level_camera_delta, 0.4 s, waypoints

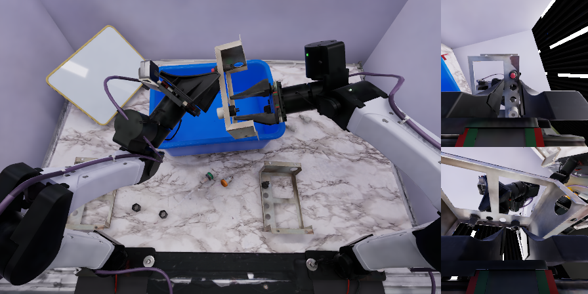R 43 395 297, -97 23 -6, 17 50 -85, 38. L -12 384 362, 62 -42 66, -25 -90 -35, 37. Camera 715, 1 89 47, 100 -1 0

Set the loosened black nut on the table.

R496502498500501499501 L501500500501500500463
